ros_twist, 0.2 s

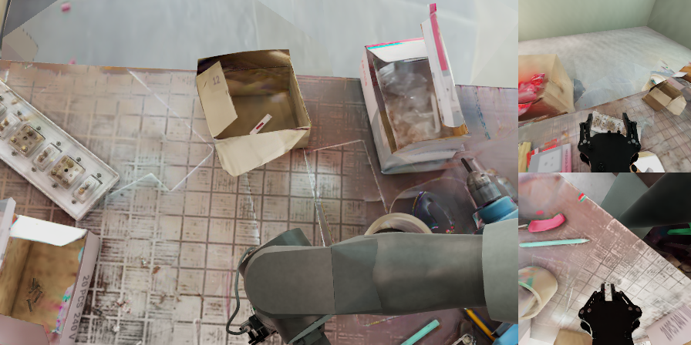R 264 -33 23, 0 2 -100, -57 82 2, 13. L 471 333 212, 80 -23 -56, -26 -96 2, 70. Camera 149 -22 949, 31 3 -95, 9 -100 0

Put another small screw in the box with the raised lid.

right_twist: {linear: {x: 0.001, y: -0.016, z: -0.008}, angular: {x: -0.03, y: 0.00, z: 0.02}}
right_gripper: {position: 0.011}
left_twist: {linear: {x: 0.000, y: 0.000, z: 0.000}, angular: {x: 0.00, y: 0.00, z: 0.00}}
left_gripper: {position: 0.070}
